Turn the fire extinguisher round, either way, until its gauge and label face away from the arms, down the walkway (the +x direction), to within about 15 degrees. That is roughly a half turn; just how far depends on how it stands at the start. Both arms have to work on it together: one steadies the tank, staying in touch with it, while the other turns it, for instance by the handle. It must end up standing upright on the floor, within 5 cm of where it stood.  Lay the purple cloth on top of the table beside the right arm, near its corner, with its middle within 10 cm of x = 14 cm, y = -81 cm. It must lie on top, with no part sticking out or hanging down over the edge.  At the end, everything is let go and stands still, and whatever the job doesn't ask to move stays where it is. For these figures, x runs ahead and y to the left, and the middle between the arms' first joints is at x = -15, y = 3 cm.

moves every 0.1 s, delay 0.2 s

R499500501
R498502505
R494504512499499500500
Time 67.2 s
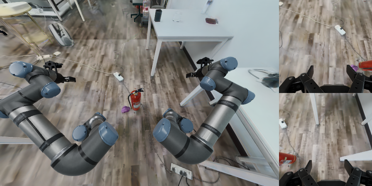C559 R619642380499587549600497508088 L362644358493588548599501512088

R490507521
R484510531
R476513541498498500500
R465517550
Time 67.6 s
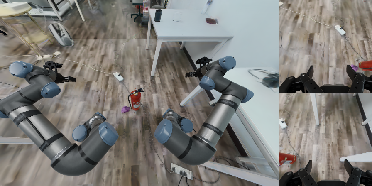C559 R617643383498587549600497509088 L362644358493588548599501512088

R452521558499498499500
R437524564
R419529568502498499500
R400533569503498500500
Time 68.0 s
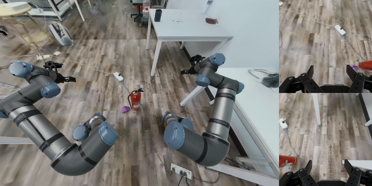C559 R610647394498588547599497510088 L362644358493588548599501512088

R417527552503498500500
R401530548504498501500
R384535542506498502500
R404528531505499502500
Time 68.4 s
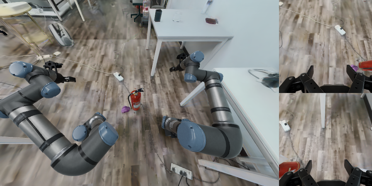C559 R590654409497587548599496512088 L362644358493588548599501512088

R382534525506499503500
R363539515507498505500
R387532509506499504500
R367538497507498506500
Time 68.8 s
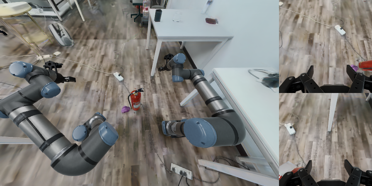C559 R564662417495585552599498513088 L362644358493588548599501512088

R401528494506499505500
R380534481507498507500
R362541465508498509500
R386534468506498507500
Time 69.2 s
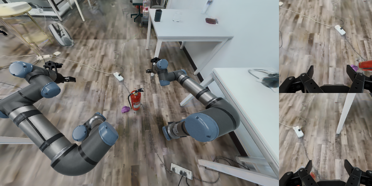C559 R535670417491582556599501514088 L362644358493588548599501512088

R371540451507498510500
R406529461505498507500
R393534444506498510500
R385539428506498512500
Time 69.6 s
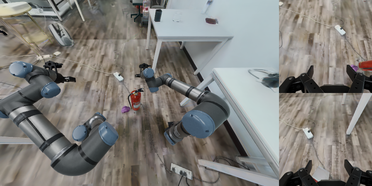C559 R506679409485578561598507516088 L362644358493588548599501512088

R407532438504498510500
R402536424504498512500
R405537415504497513500
R426529431503498510500
